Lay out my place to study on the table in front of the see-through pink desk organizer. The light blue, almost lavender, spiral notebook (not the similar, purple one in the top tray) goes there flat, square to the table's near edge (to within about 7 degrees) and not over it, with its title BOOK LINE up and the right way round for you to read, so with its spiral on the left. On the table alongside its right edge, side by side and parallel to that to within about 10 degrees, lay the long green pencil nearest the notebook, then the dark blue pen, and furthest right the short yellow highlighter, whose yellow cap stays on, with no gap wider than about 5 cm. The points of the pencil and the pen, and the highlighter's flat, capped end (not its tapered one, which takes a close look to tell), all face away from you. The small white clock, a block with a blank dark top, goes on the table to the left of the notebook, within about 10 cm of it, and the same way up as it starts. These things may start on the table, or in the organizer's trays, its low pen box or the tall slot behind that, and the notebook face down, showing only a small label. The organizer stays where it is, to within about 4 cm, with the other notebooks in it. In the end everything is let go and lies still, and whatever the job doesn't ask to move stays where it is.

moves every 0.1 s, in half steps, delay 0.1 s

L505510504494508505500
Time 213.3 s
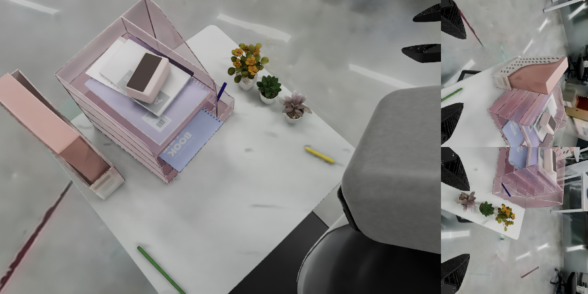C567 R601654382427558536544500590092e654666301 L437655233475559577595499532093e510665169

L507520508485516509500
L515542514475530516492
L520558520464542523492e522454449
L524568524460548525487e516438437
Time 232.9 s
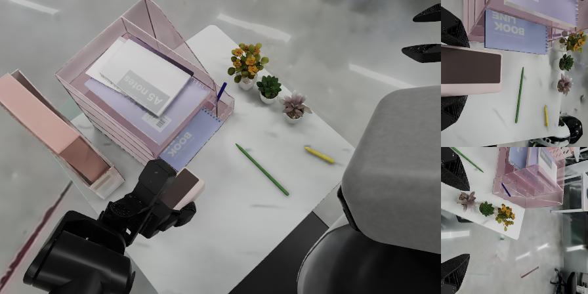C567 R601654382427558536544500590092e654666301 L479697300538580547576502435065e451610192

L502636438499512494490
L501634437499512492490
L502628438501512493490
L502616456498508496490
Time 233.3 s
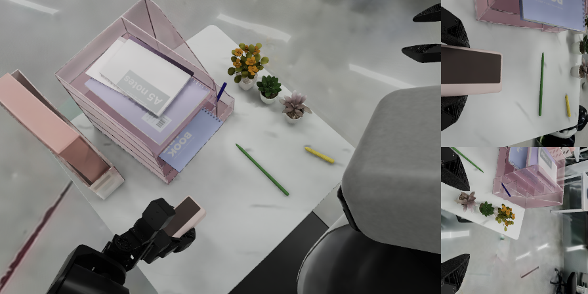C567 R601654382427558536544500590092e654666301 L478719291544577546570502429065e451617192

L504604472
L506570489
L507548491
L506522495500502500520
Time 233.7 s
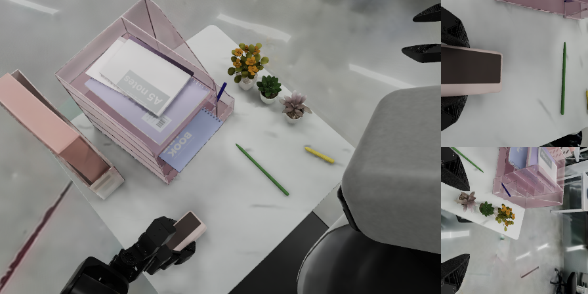C567 R601654382427558536544500590092e654666301 L478738286547577544568500427065e451624199

L508510496501502498520
L507504498500500497517
L504506495498500499509
L505504496
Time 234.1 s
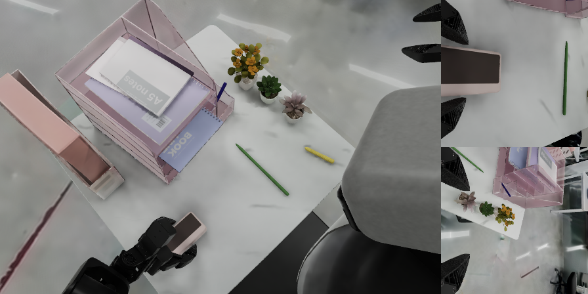C567 R601654382427558536544500590092e654666301 L478740286547576544568500427080e451625200

L504504495
L504504495
L502502497
hold
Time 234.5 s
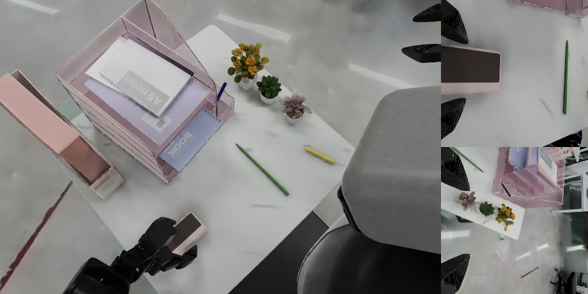C567 R601654382427558536544500590092e654666301 L478740285547576544568500427081e451625200

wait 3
L497484498
L494466495
L482434491
L477412487
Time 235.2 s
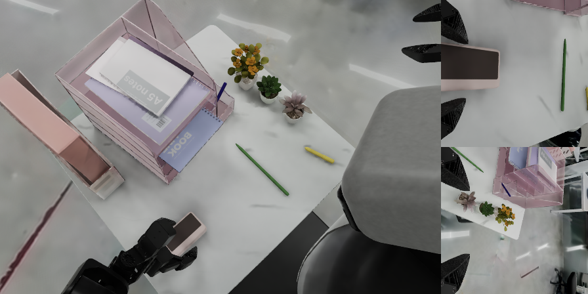C567 R601654382427558536544500590092e654666301 L478736284548577543567499426081e451623197

L478424493
L486446499
L493472499
L493488502
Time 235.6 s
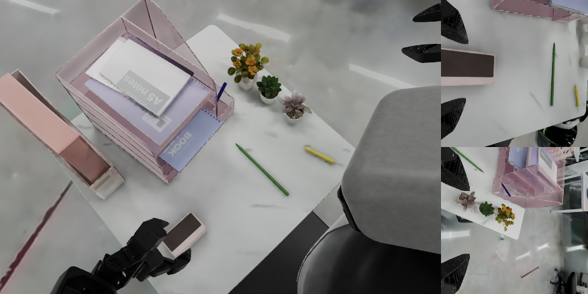C567 R601654382427558536544500590092e654666301 L476724282548576543567499426081e453618189

L496496502
L496498502
L496498502
L496496502
L496498502
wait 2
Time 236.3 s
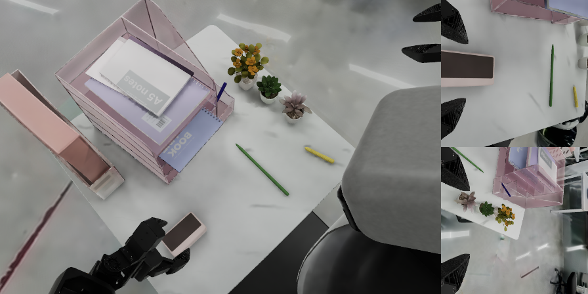C567 R601654382427558536544500590092e654666301 L475723282548576544568500426081e453618188

hold
Re503498500
R502504504501500496500e507494501
R505506506502500491500e516488499
R504510511504498488500e524480498
R504514511504496485500e530474498
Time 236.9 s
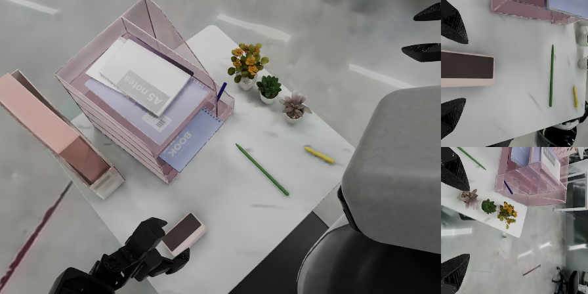C567 R601654383429560537545498589092e655665301 L475723282548576544568500426081e453618188

R506516515503496482500e536466500
R505516516505494481500e540460501
R502518517506494479500e543454500
R498522519507494478500e544446502
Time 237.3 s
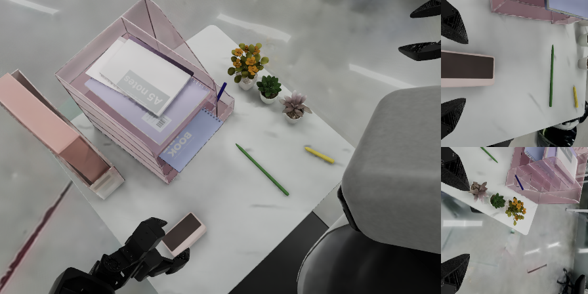C567 R602657387436567537540489591092e663657301 L475723282548576544568500426081e453618188

R492524517507490478500e545440504
R485526513506488479500e544436509
R477530513506488482500e540430513
R471534508505488484500e537426518
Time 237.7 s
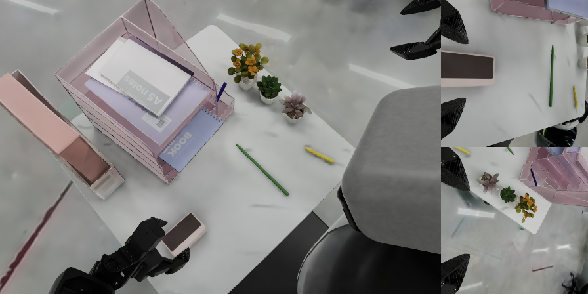C567 R599661391443573537533479592092e670647303 L475723282548576544568500426081e453618188

R465540503502488484500e532424525
R457542497503488487500e525424532
R450546489500488490500e519424535
R449554481496490492500e511426541
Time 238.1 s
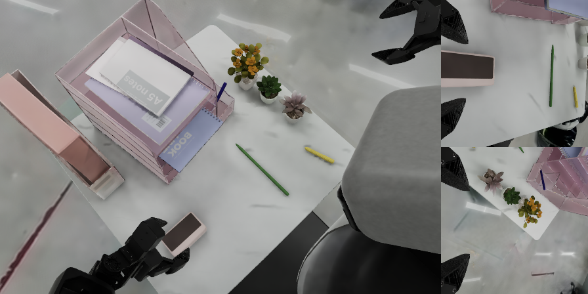C567 R590669392447577536522472593092e677631309 L475723282548576544568500426081e453618188

R447558474495490494500e504430546
R447562464492494497500e498434549
R449566458490498497500e492440552
R454572452487500497500e484448556
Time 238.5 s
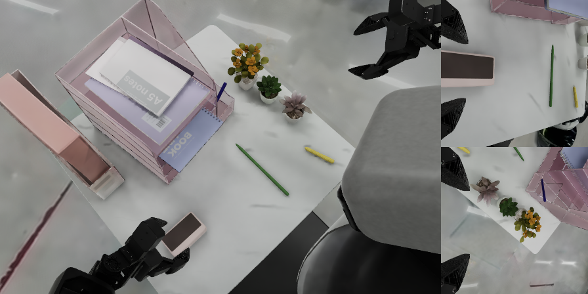C567 R580678388447578532517473595092e678618317 L475723282548576544568500426081e453618188

R458572447486502499500e480458558
R467576441482506497500e476466557
R475576438482510494500e470474558
R482576435482512494500e470482555
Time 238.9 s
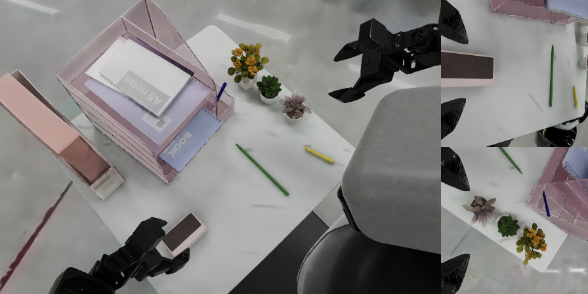C567 R570693377449582525521483596092e673609329 L475723282548576544568500426081e453618188

R490574434483514492500e469490550
R501574433483516489500e469498547
R507572432481516488500e470504542
R516568434483516487500e471510538
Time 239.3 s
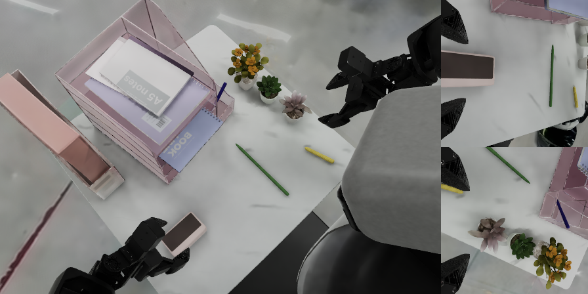C567 R568708365456587521531492595092e667608339 L475723282548576544568500426081e453618188

R522562436484516485500e471512534
R526556434484516485500e475514529
R527550442487514485500e476516524
R528542448488512486500e480518520
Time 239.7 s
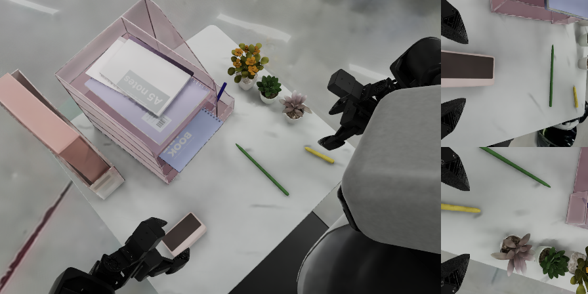C567 R571718354466592517541498591092e662610345 L475723282548576544568500426081e453618188

R524534456490510487500e483516515
R522528462491508488500e486514512
R518520471495506491500e490512510
R512512481496502495500e494506505
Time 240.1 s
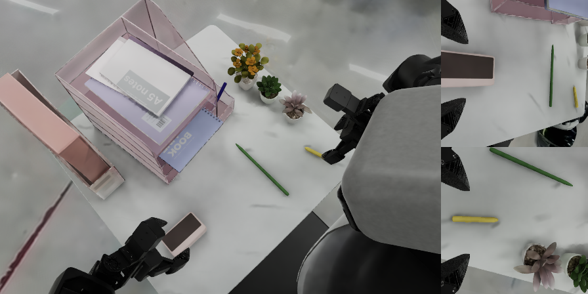C567 R576725345476596513548500588092e659613349 L475723282548576544568500426081e453618188

R506506489e499502502
R501502496
R501502498
hold
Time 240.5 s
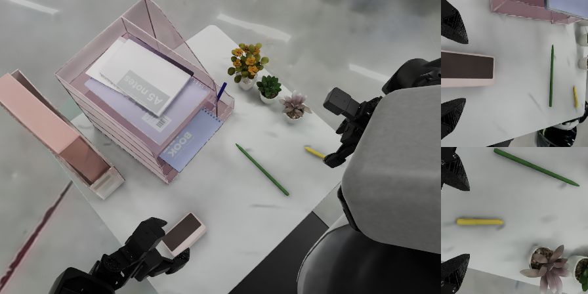C567 R577726343478597512548500588092e658613349 L475723282548576544568500426081e453618188

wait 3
R500502500500502500493
R500506500500502500493
R501512498500500500478
R501518498500500500481
R501520496500500500469
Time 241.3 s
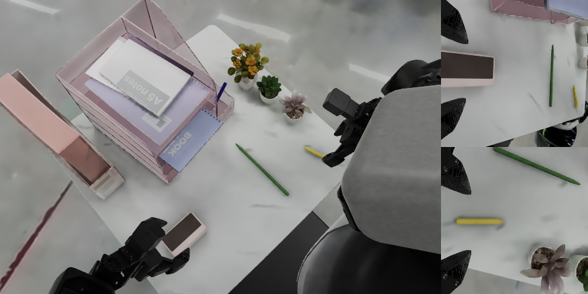C567 R577728343478597512548500587080e658614350 L475723282548576544568500426081e453618188

R501520496498500499477
R501524496498500499468
R500526497500502500477
R500542497500502500474
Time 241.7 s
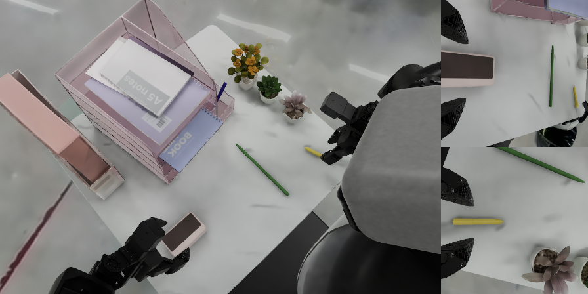C567 R577731343478597512549500587050e656616351 L475723282548576544568500426081e453618188

R496556499498500499484
R498550499498500499490
R500538500
R502520497500500500480
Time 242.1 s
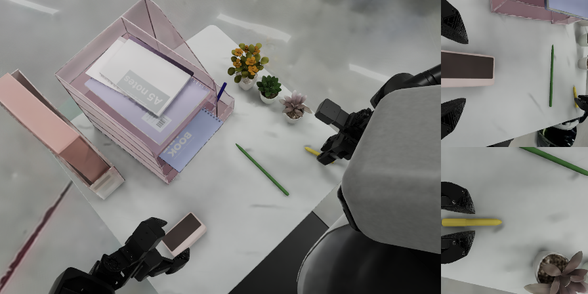C567 R576740344477597513549500587026e652620353 L475723282548576544568500426081e453618188

R502508497498500499481
R504504498500500497486
R506504499
R506504499
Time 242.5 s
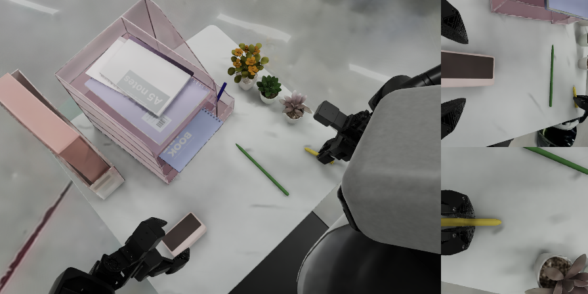C567 R575742343477597512549500587011e651622354 L475723282548576544568500426081e453618188

R506504499
R506480499
R506456499
R496442505
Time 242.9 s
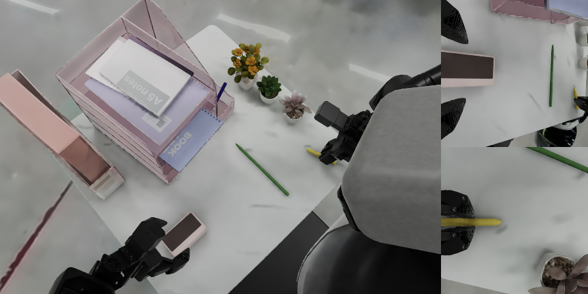C567 R577740343479597512549500587011e652621353 L475723282548576544568500426081e453618188

R492442507
R495466504
R495486504
R499496502
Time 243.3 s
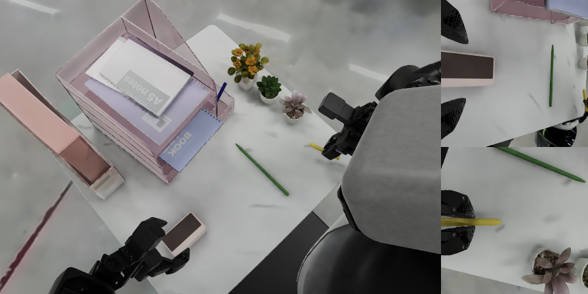C567 R576732343479597512549500587011e655617352 L475723282548576544568500426081e453618188

hold
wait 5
R494500501501488498491
R492500501501478496491
R478500506503458492491
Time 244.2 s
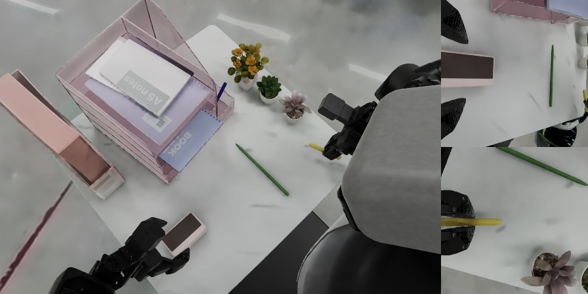C567 R577732343479597512546499589011e655616352 L475723282548576544568500426081e453618188

R469498507506442489491
R463496509506436489491
R463496509506434489491
R463496509504434488491
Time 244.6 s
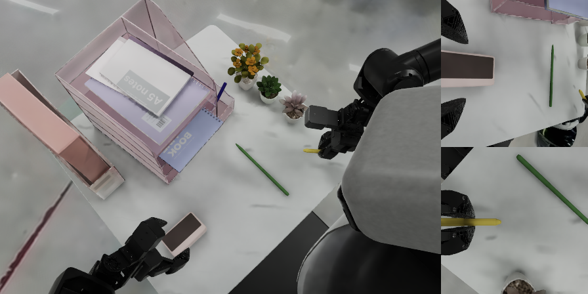C567 R572732343485599506504495600011e644620358 L475723282548576544568500426081e453618188

R464496505503434490491
R465496506502434491491
R470498500500432490491
R472500501499432492491
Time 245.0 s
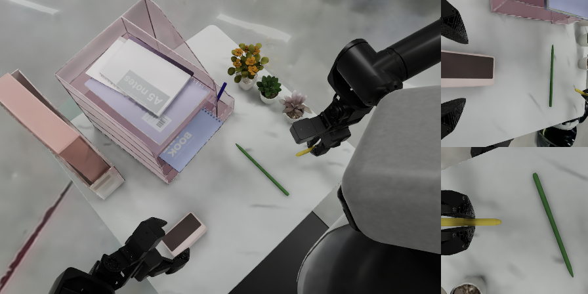C567 R565731344491600501457495590011e631621364 L475723282548576544568500426081e453618188

R476500499499432492491
R482500501497434490491
R480500502496432492491
R481502511498434493491
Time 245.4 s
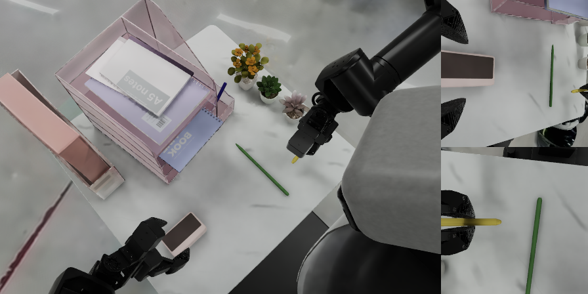C567 R560731343496600495423500564011e622616368 L475723282548576544568500426081e453618188

R484504511496434492491
R481502511495434494491
R481502515494434495491
R481502515492434497491
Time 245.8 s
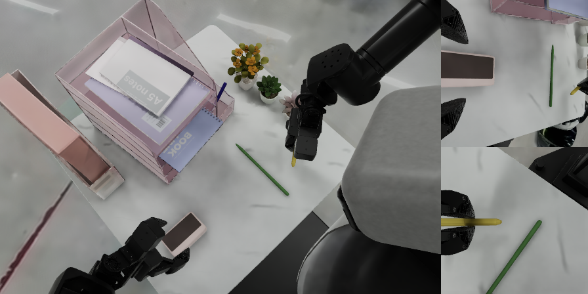C567 R554731342504599489401505513011e611608370 L475723282548576544568500426081e453618188

R479502517491436498491
R476502514490436500491
R476502514490436500491
R475506513488436499491
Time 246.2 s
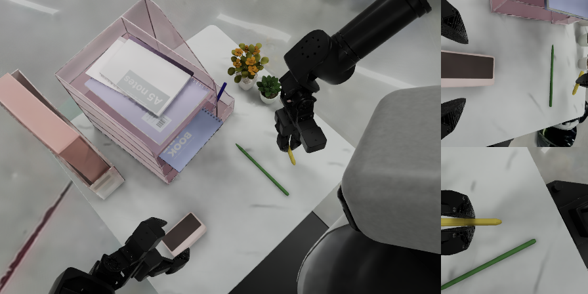C567 R550730343509598484405504470011e602605370 L475723282548576544568500426081e453618188

R471510511487436500491
R479540511494458501491
R491566508498480499491
R507560498497492498491
